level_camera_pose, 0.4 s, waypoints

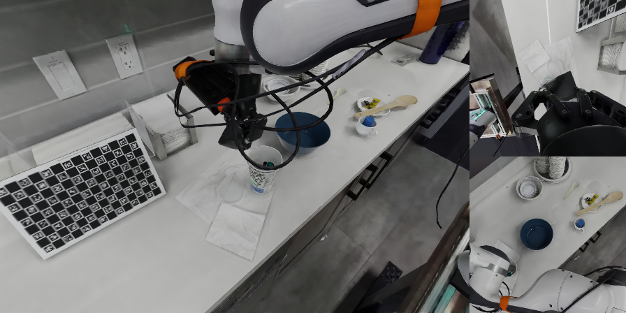R 9 358 382, -1 100 -2, -56 1 83, 55. Camera 567, 0 74 67, 100 0 0
R502590346499600498444501583055

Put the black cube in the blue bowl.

R536596376500600500444500583016
